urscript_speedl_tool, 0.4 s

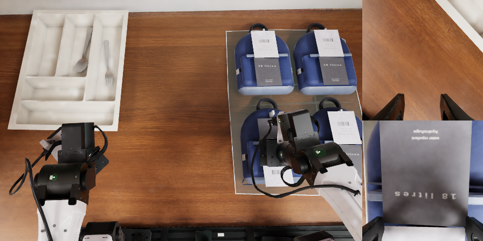R 244 793 186, -2 95 31, 100 1 4, 73. L -251 727 139, -29 91 29, 69 -1 72, 33. Camera 896, -2 95 32, 100 2 0

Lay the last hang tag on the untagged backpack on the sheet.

speedl(in_tool([-0.001, -0.001, 0.001, 0.00, 0.00, 0.00]), a=5) # right
rq_move(70) # right
speedl(in_tool([0.000, 0.000, 0.000, 0.00, 0.00, 0.00]), a=5) # left
rq_move(167) # left
